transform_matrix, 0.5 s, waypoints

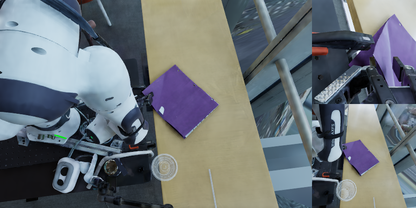R 367 103 39, 58 61 -54, 78 -26 56, 32. Camera 371 -241 913, 3 32 -95, 100 -10 0
matrix: -0.206 0.785 0.584 0.367 0.752 -0.255 0.607 0.103 0.626 0.565 -0.538 0.039; gripper: 0.032

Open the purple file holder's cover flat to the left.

matrix: -0.209 0.783 0.586 0.367 0.755 -0.252 0.605 0.102 0.621 0.569 -0.538 0.038; gripper: 0.033
